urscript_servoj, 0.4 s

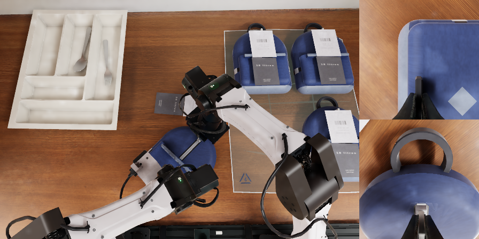R joints 38 119 94 -67 -11 79, 289 18 82, -15 14 -98, -66 -75 0, 6. L joints -58 79 45 -63 -25 -108, 156 134 87, 28 31 -91, 75 -66 1, 6. Camera 59 55 896, 32 3 -95, 5 -100 -2
servoj([0.6622, 2.0819, 1.6486, -1.1657, -0.1931, 1.3754]) # right
rq_move(239) # right
servoj([-1.0208, 1.3708, 0.7904, -1.0981, -0.4348, -1.8861]) # left
rq_move(239) # left

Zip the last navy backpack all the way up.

servoj([0.6257, 2.0981, 1.6776, -1.1664, -0.0919, 1.3383]) # right
rq_move(255) # right
servoj([-1.0158, 1.3764, 0.7995, -1.1207, -0.4257, -1.8985]) # left
rq_move(255) # left
